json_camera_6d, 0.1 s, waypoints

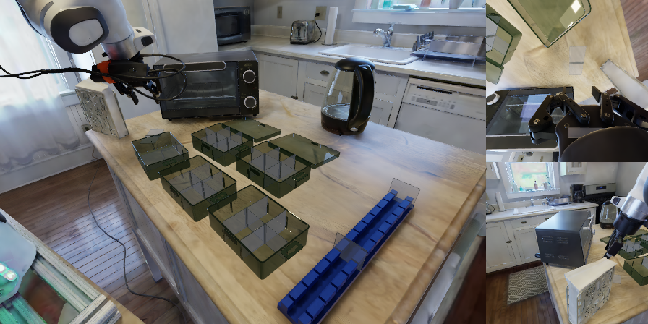R -305 -194 806, 6 57 82, -100 3 5, 66. Camera 384, -4 -84 -54
{"arm": {"position": [-0.305, -0.194, 0.806], "rotation": [-0.008, 0.822, -0.569, -0.998, 0.026, 0.052], "gripper": 0.066}}

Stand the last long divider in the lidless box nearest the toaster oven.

{"arm": {"position": [-0.308, -0.199, 0.812], "rotation": [-0.022, 0.821, -0.570, -0.999, 0.010, 0.052], "gripper": 0.066}}
